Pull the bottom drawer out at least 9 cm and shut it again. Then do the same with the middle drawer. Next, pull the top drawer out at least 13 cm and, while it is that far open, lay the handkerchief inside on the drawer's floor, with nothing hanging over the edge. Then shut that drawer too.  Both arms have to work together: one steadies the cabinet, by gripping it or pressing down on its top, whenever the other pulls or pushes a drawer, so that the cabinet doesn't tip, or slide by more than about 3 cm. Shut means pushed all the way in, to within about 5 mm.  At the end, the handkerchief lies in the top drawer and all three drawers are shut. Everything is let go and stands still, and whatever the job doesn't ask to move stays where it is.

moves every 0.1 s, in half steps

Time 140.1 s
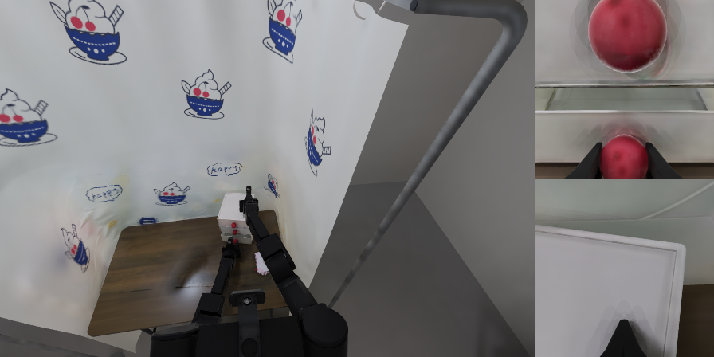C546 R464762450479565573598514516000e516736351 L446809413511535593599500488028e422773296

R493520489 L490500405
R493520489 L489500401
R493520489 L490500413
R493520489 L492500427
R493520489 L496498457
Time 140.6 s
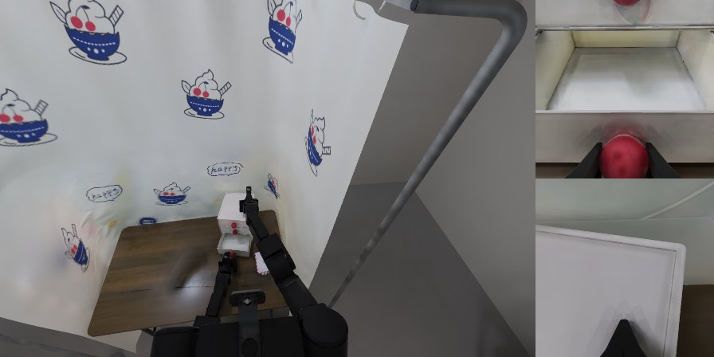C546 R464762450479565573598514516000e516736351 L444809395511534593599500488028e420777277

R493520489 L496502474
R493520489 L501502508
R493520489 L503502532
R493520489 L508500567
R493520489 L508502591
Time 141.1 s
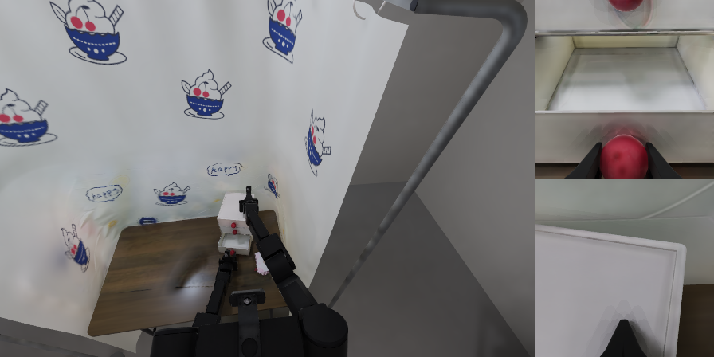C546 R464762450479565573598514516000e516736351 L445809400511534593599500488028e420776281

R493520489 L510502595
R493520489 L510502587
R493520489 L508502569
R493520489 L507502553e498478564
R493520489 L505502537e496482546
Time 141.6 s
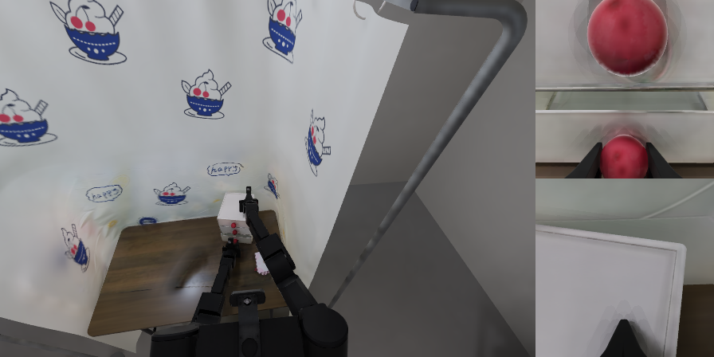C546 R464762450479565573598514516000e516736351 L447809416511534593599500489028e422772299

R493520489 L506502529
R493520489 L504500518
R493520489 L503502512
R495520490 L501502506
R495520490 L502502504
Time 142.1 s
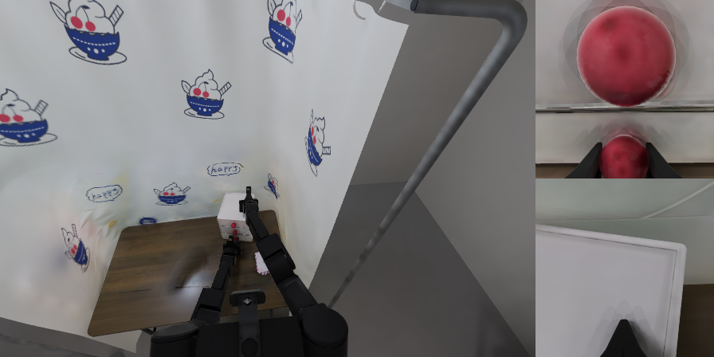C546 R464762450479565573598514516000e516736351 L447809419511534593599501488028e422770303

R495520490 L500502504
R495520492 L500502504
R495520490
R495520490
R495520490
R495520490
R495520490
R495520490
R495520490
R495520490
R495520490
R495520490 L500500504500500500531
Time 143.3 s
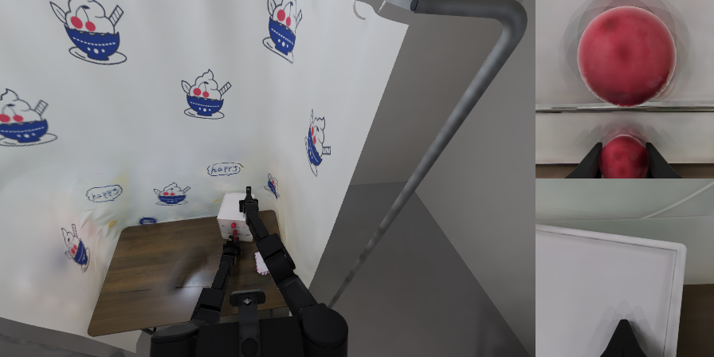C546 R464762450479565573598514516000e515736351 L447809419511534593599501488032e422770303

R495520490 L502500504500500500531
R495520490 L502498502500500500522
R495520490 L502496502
R495520490 L502496502
R495520490 L502496502
R495520490 L502496500
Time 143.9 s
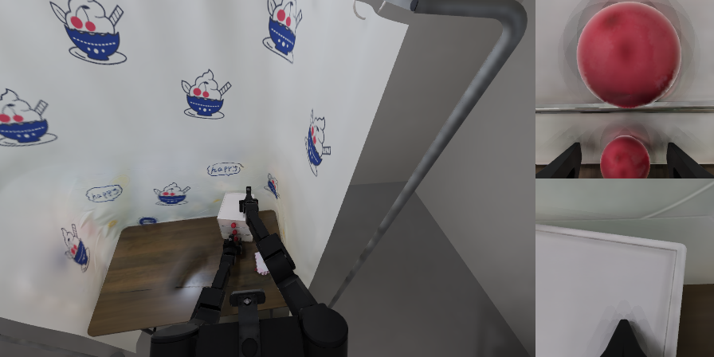C546 R464762450479565573598514516000e515736351 L447809420511534593599501488057e422770303

R495520490 L501490490500500498521
R495520490 L500486480500500498521
R495520490 L497460468502500500513
R495520490 L494450451
R495520490 L490430473
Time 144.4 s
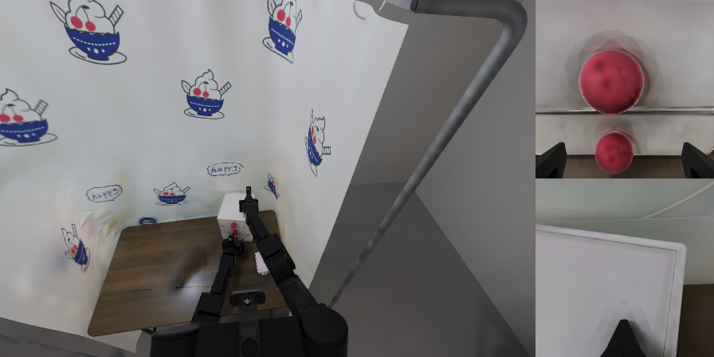C546 R464762450479565573598514516000e515736351 L448802415512537592599499488077e421772298

R495520490 L490416505506500501500
R495520490 L496430526506500501491
R495520490 L495446534506498501491
R495520490 L496474526504498500478
R495520490 L495494512502498502484e489492515
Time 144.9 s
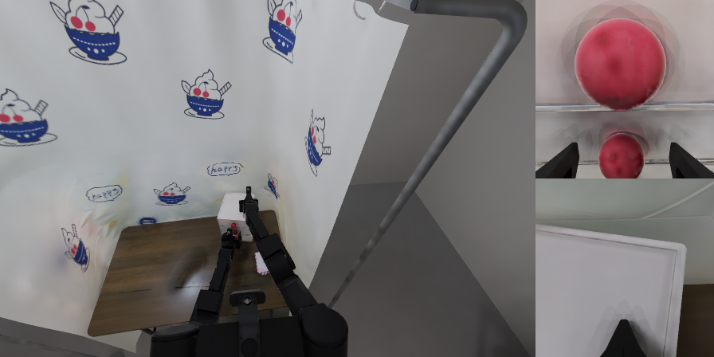C546 R464762450479565573598514516000e515736351 L448790419511534593599500488061e420772300

R495520490 L498506502498500502460e490496505
R495520490 L500508498498502504470
R495520490 L488506499500500502482
R495520492 L496506498500500502493
R495520490 L496508498498500502493
R495520490 L498508498498500500493
R495520490 L495506484
R495520492 L495506469
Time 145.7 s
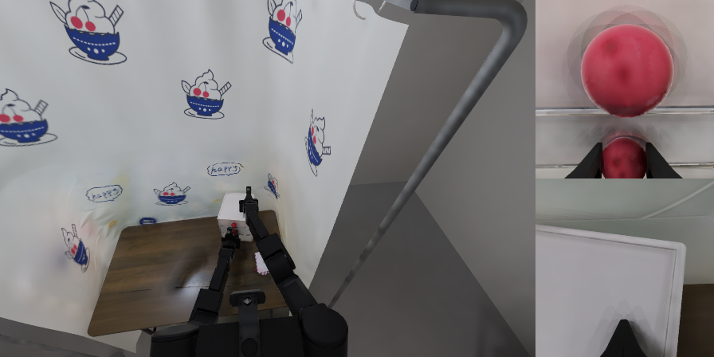C546 R464762450479566573598514516000e515736351 L448790419511534594599499489028e419771299

R495520490 L491506439
R495520490 L488506413
R495520492 L485506398
R495520492 L483504396
R495520490 L486502410
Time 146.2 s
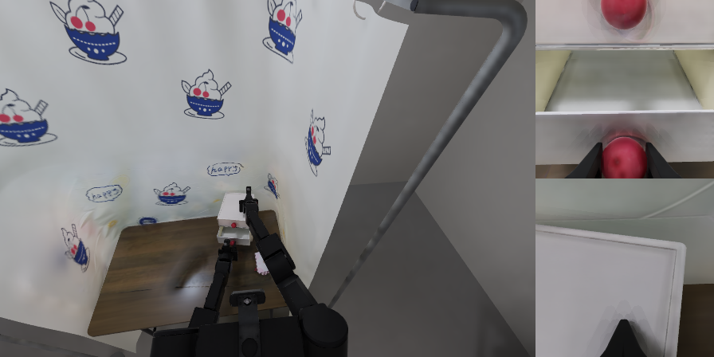C546 R464762450479566573598514516000e515736351 L446790401511533594599499488028e417776283

R495520490 L487504425
R495520492 L488504453
R495520490 L491504469
R495520490 L496504504
R495520490 L498506526
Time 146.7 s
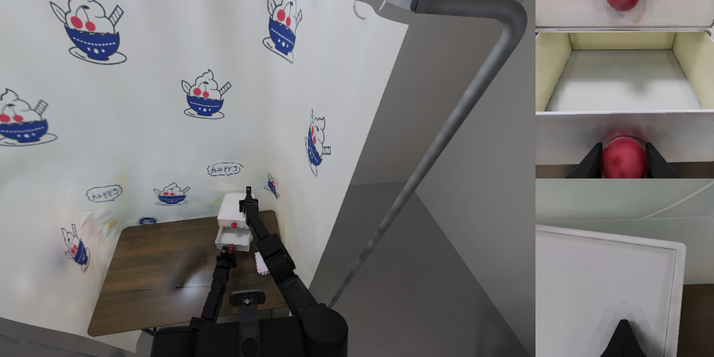C546 R464762450479566573598514516000e515736351 L445790394512533594599499488028e416776277

R495520490 L503506560
R495520492 L503508585
R495520492 L506508591
R495520492 L505508585
R495520492 L502508564
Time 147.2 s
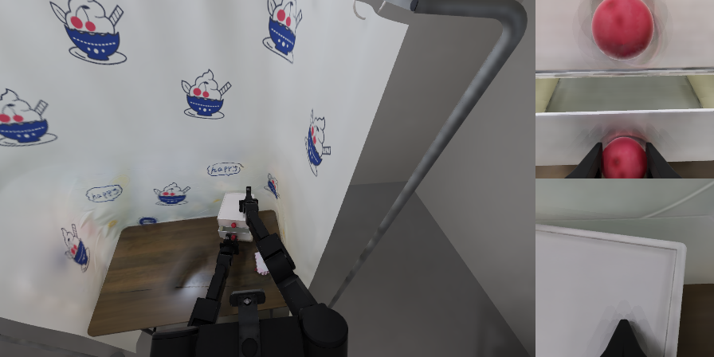C546 R464762450479566573598514516000e515736351 L447790413512533594599501488028e418773293

R495520490 L502508548
R495520490 L499508530
R495520492 L500508524
R495520492 L499508514
R495520492 L497508510
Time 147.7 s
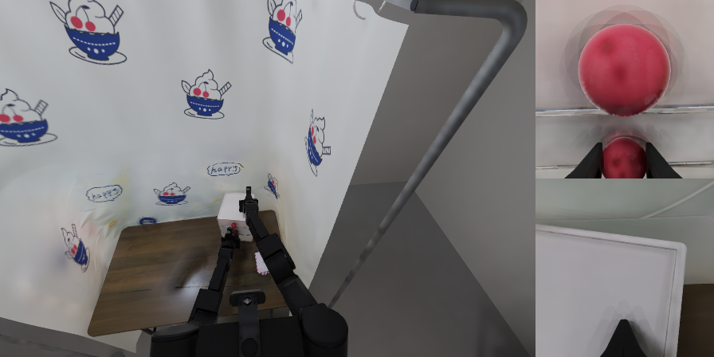C546 R464762450479566573598514516000e515736351 L447790420511533594599501488028e419771301

R495520490 L498506504
R495520492 L498508502
R495520490 L498508502
R495520490 L498506502
R495520490 L498508502
R495520490 L498506502
R495520490 L498508502
R495520490 L498506502
R495520492 L498506502
R495520490 L498506502
R495520490 L498506502
R495520490 L498506502
R495520492 L498506502
R495520492 L498506502498498500531
R495520490 L498506502498498500531
R495520490 L500502502500500500522
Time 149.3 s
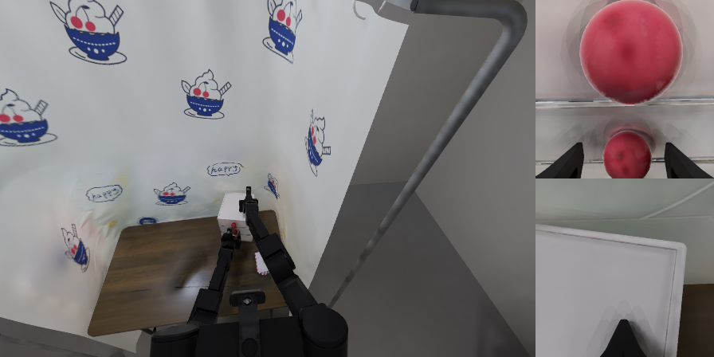C546 R464762450479566573598514516000e515736351 L447792420511535593599501488054e419771301

R495520490 L502494504
R495520490 L500494504
R495520490 L500496502
R495520492
R495520492 L501494490500500498521
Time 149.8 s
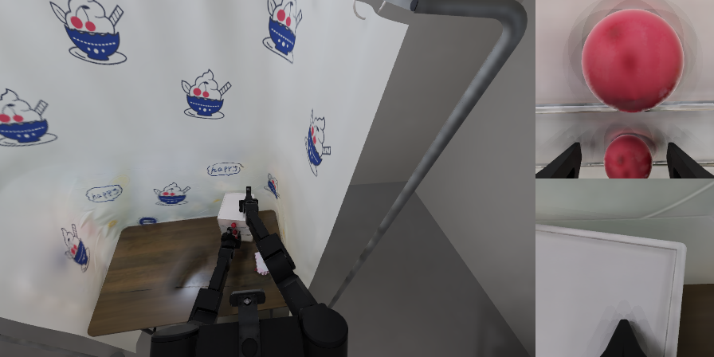C546 R464762450479566573598514516000e515736351 L447791420511535593599501488061e419771301

R495520490 L500488480500500498521
R495520490 L499460466502500500512
R495520490 L496444453
R495520490 L496428476
R495520490 L492420503
